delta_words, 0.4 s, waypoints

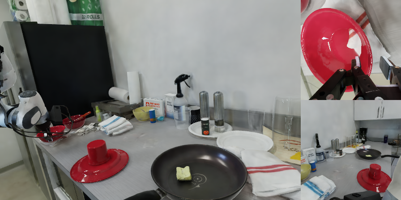R -646 384 981, -18 85 49, 37 52 -77, 36. Camera 441, -3 23 97, 99 12 0

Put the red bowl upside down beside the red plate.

R right 2 down 4 away 8 tipright 1 close 35
